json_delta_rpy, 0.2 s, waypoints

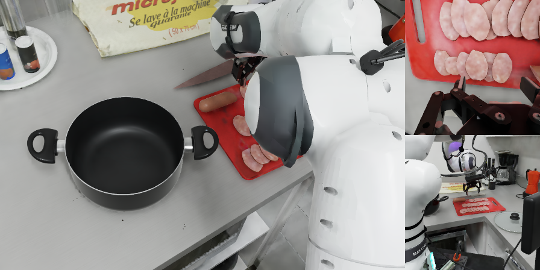R 743 -72 61, 8 -12 -99, -43 89 -14, 87. Camera 9 199 857, 57 -12 -81, -6 -99 10

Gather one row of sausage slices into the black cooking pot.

{"arm": {"position": {"x": 4.3, "y": -1.8, "z": -8.5}, "rotation": {"roll": -2.1, "pitch": 0.6, "yaw": -0.5}, "grip": 1.00}}
